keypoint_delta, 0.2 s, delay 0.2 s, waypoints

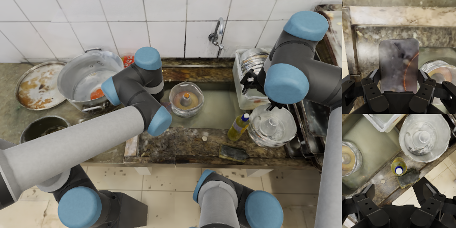R 276 558 356, 1 100 1, 72 0 -69, 85. L -75 700 413, 1 100 0, 3 0 100, 67. Camera 885, -2 88 48, 100 2 0

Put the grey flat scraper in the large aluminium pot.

R500500500 L390490580500500493500500507
